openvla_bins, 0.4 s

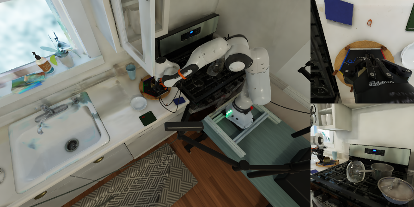R 35 -106 1243, 0 53 85, -84 46 -28, 13. Camera 1056, 0 -53 -85

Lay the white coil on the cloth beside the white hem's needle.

128 130 132 128 129 128 81
